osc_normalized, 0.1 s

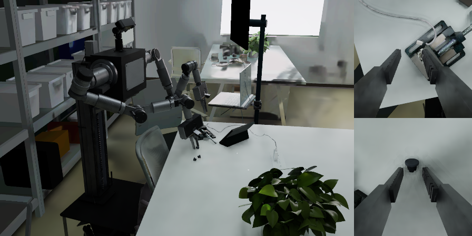R 410 105 19, 17 20 -96, -38 -89 -25, 27. L 387 393 139, 28 -2 -96, 0 -100 2, 30. Camera 940 -1679 870, -32 88 -34, 94 34 0

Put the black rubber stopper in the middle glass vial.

[0.001, -0.002, -0.006, 0.000, 0.000, 0.000, 0.46, 0.000, 0.000, 0.000, 0.000, 0.000, 0.000, 0.34]
